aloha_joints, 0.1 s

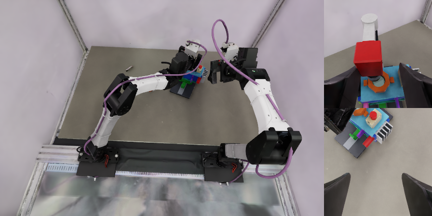R joints 2 72 70 -38 -14 -10, 350 -258 241, 72 27 -64, 33 -94 -3, 86. L joints -48 129 101 25 -20 1, 489 -146 219, 88 -47 -6, -47 -88 -4, 65. Camera -192 -1 869, 49 1 -87, 4 -100 2
[-0.834, 2.253, 1.762, 0.430, -0.347, 0.023, 0.73, 0.036, 1.256, 1.216, -0.659, -0.244, -0.174, 0.97]

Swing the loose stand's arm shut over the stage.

[-0.847, 2.234, 1.765, 0.477, -0.350, 0.019, 0.72, 0.036, 1.256, 1.216, -0.659, -0.244, -0.174, 0.98]
